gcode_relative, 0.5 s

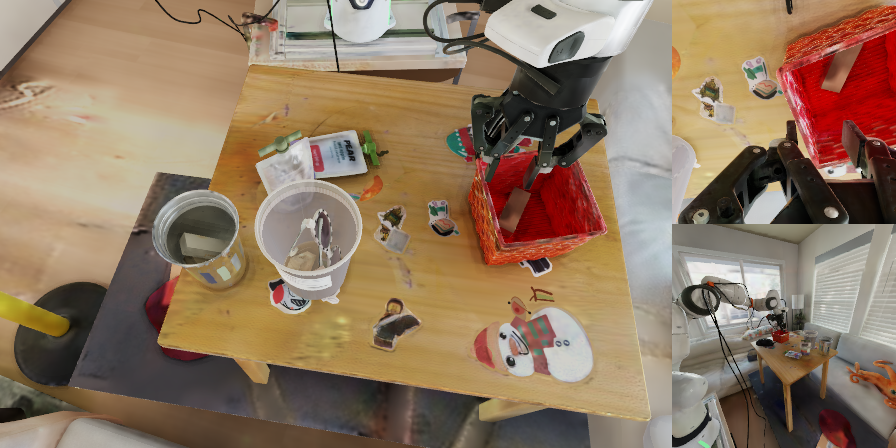R 700 143 121, 23 -6 -97, 26 97 1, 42. Camera 989 -67 557, -46 0 -89, 1 100 -1

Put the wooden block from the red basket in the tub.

G91 G1 X-4.3 Y21.7 Z-10.9 A0.4 B3.0 C-7.4 S41.7
